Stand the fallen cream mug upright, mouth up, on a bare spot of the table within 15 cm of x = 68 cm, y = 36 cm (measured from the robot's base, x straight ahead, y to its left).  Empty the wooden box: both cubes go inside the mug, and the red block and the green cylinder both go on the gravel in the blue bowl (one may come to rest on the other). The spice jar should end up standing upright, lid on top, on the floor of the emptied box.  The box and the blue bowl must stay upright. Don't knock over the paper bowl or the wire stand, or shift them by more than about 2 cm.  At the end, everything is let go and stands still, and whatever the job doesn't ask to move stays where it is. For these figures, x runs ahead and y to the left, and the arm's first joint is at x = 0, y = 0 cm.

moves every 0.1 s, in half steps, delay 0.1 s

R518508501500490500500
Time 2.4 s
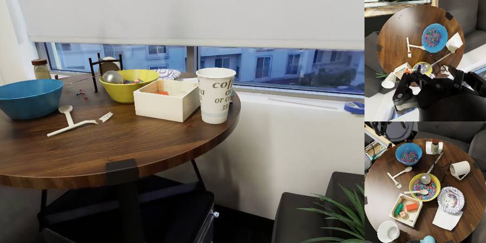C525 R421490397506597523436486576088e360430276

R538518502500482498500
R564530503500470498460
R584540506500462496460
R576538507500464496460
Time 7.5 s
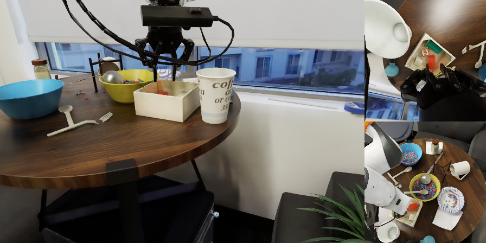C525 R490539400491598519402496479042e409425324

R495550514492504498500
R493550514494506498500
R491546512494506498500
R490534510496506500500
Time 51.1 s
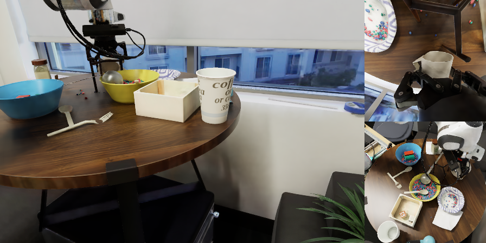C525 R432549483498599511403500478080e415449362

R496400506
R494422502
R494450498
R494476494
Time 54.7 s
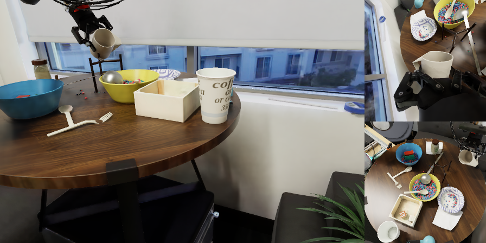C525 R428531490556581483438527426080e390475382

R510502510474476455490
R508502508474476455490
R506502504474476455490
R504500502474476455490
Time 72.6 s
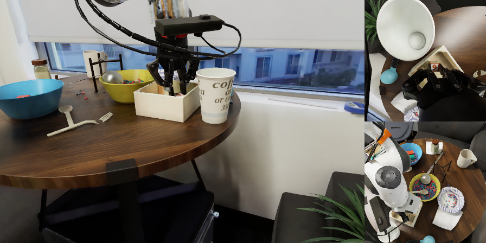C525 R498544395507600494410504456029e410427330

R477364517
R463370532
R452380544
R461424534
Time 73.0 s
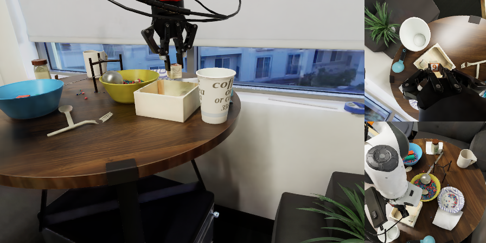C525 R495527399507600495410504456029e407424325

R477460519
R492490502
R500502494
R500504494
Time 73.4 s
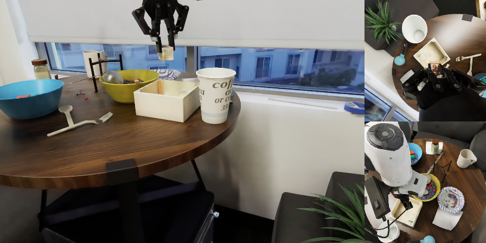C525 R492521402507600495410504456029e405424323

R502504496
R500504496
R498504498
R498504500
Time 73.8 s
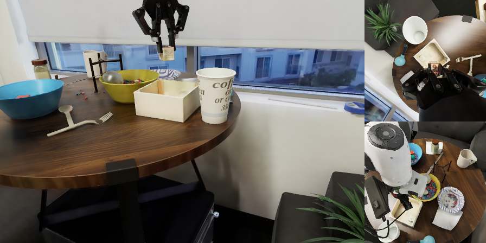C525 R492521401508600494410504456029e405424323

hold
hold
hold
hold
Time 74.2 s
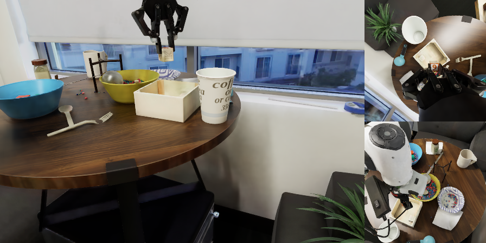C525 R492522401508600494410504456029e405424324

R500498510e500500502
R496492540502504498490e503504518
R486484583502510496490e506512542
R472476637502514494490e509524572
R452476686502520494490e513538604
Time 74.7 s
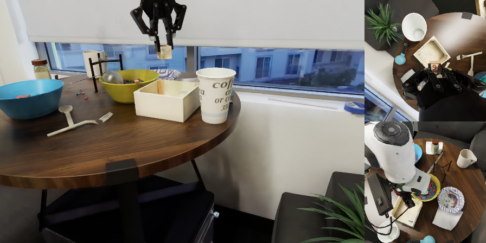C525 R488519412511599495409508460029e405425329

R424480726502524496490e514552630
R395490751504526500490e511568648
R420500688502520502490e511558618
R398510691504522506490e507570622
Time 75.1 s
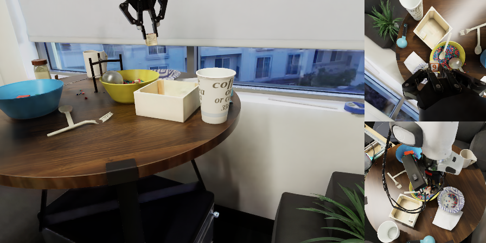C525 R473516443514599496405513470029e404431343

R371514696506526510490e502582626
R327518714509528514490e494598632
R363516662505520512490e495582604
R351524653503520514490e491590605
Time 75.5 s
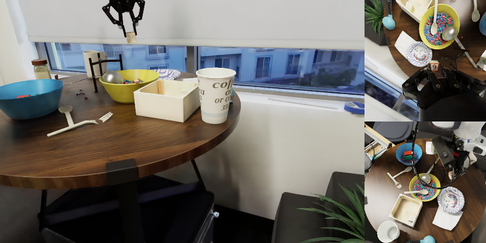C525 R452518467513599498403512480029e402439355

R344528639503524518490e488598599
R328528634505524522490e486602597
R329530618505522522490e482600587
R356528593503518520490e485590573
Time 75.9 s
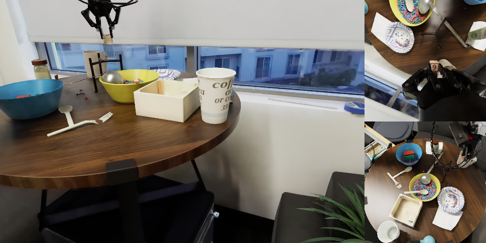C525 R428521485507600500401507491029e398449367

R405520562501514516490e494574554
R452512536501508514490e504554536
R483504521501506512490
R494500510499504512490
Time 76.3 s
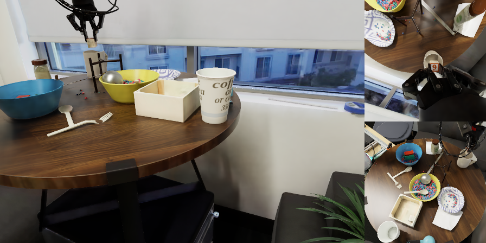C525 R416524492505600500400505497029e396456373

R496500504499502512490
R496502504499502512490
R496504504499502512490
R498504502498500508490
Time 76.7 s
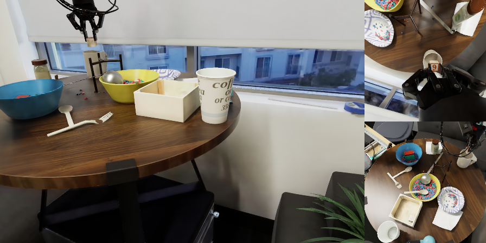C525 R416523492502600500400502498029e396458374

R500504504500498506490
R496502502
R496500500
R496498498
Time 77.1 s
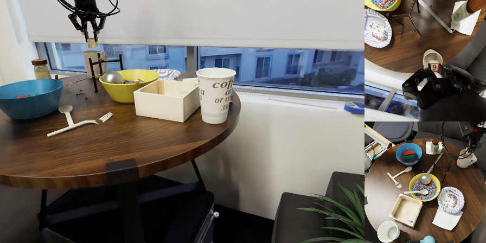C525 R416524493500600500400500499029e397459375

hold
hold
hold
hold
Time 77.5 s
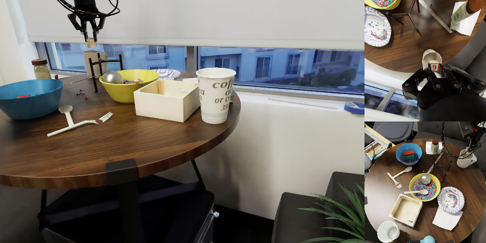C525 R415524493500600500400500497029e397459375

R502516496
R502532494
R500548494
R500556496
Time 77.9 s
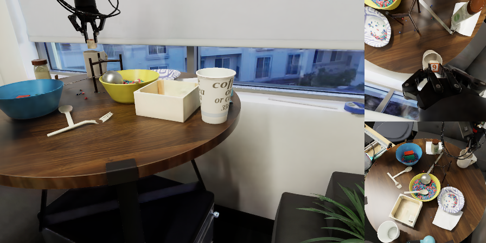C525 R416526492500600499400500497029e397459375

R500558498
R500556498
R500540498
R500536500
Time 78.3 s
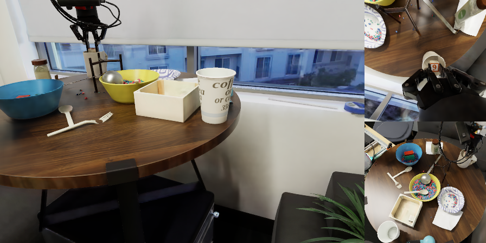C525 R416535492500600498400500497029e397459375

R500530502
R500526502
R500524502
R500524502
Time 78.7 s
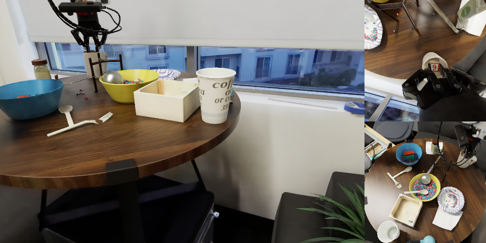C525 R416538491500600498400499497029e397459375

R500524504
R500526504
R500526504
R500522504
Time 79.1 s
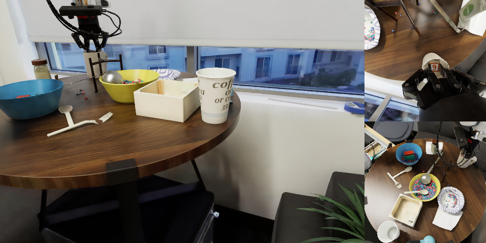C525 R416541491500600498400499497029e397459375

R500516506
R500510506
R500508506
R500508506
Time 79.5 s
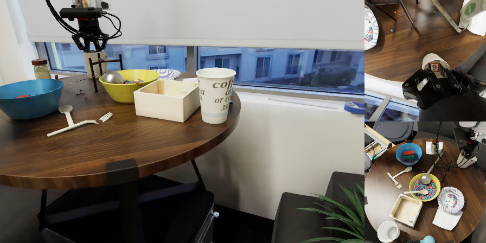C525 R416542491499600498400499497029e397459375

R500508506
R500506504
hold
hold
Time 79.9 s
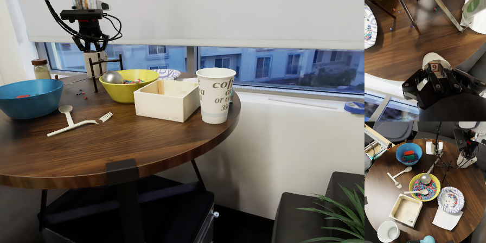C525 R416543492500600500400500497029e397459375

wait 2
R498498498
R498498498
R498498498
R500498498
R502498496
R502498498
hold
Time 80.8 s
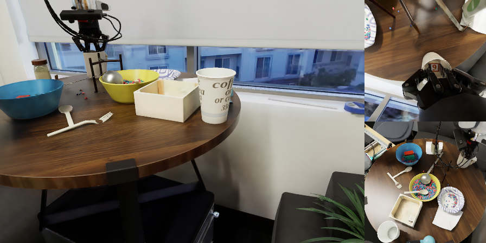C525 R416543492500600500400500497029e397459375

hold
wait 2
R502500498500500500514
R502500500500500500505
R502500500500500500505
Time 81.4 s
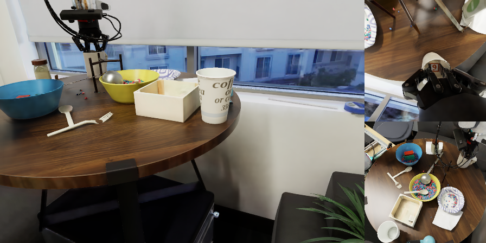C525 R416542492500600500400500497035e397459374

hold
hold
hold
hold
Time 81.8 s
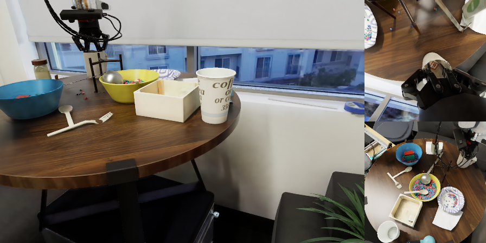C525 R416543491500600500400500497034e397458374

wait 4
R498490502
R498482502
R498466502
R500452500
R502438496
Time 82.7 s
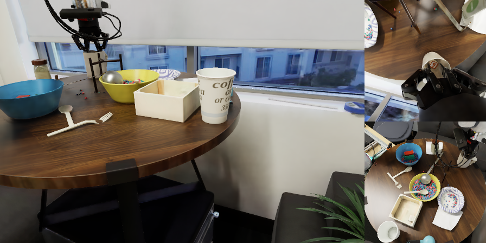C525 R416539492500600501400500497034e397457374

R504428492
R521418471496502500500
R538410452496504498500
R553424436496506498500
